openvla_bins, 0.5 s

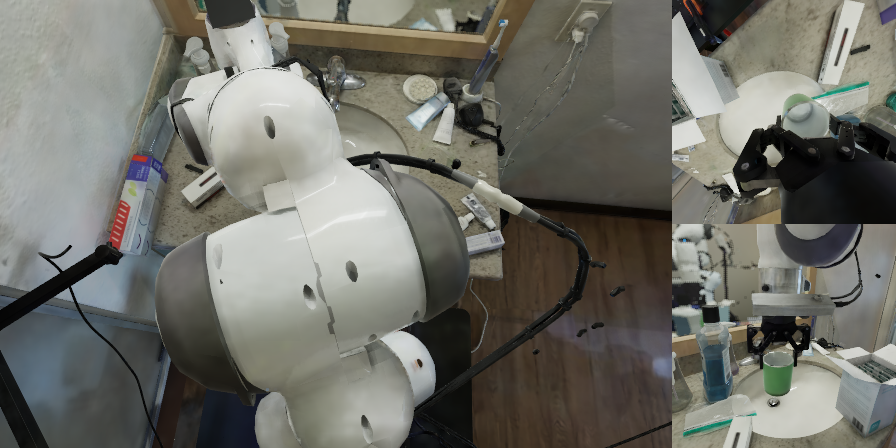R -143 -182 873, 0 32 95, -81 -55 19, 77. Camera 909, 1 -33 -94

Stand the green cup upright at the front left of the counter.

106 163 116 128 129 133 186
